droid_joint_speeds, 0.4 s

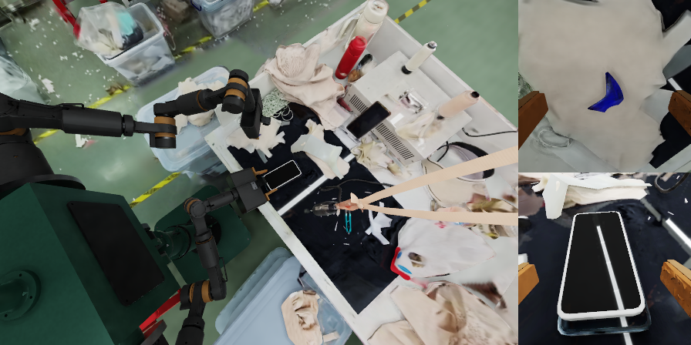R joints 112 -119 31 77 -54 -90 -115, 476 -63 513, 86 -18 -47, -20 -98 -1, 72. L joints -138 -109 126 -72 -17 110 -1, 574 128 527, 13 -12 -98, -71 -70 0, 72. Camera 368 -141 1228, 14 17 -98, 79 -62 0

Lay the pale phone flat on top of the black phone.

[0.02, -0.04, 0.00, 0.07, -0.01, -0.08, -0.09, 0.00, 0.00, 0.00, 0.00, 0.00, 0.00, 0.00, 0.00, 0.00]
